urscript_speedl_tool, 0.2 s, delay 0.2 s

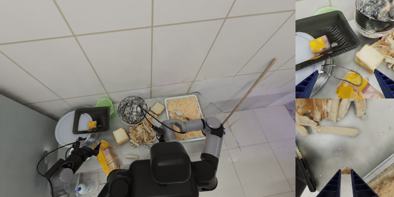R 118 1180 201, -5 100 3, 59 0 81, 20. L -376 1005 156, 25 59 76, 96 -3 -29, 103. Camera 1244, -1 91 42, 100 1 0

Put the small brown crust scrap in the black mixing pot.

speedl(in_tool([0.175, 0.015, -0.166, -0.03, 0.12, 0.08]), a=5) # right
rq_move(255) # right
speedl(in_tool([0.000, 0.000, 0.000, 0.00, 0.00, 0.00]), a=5) # left
rq_move(0) # left
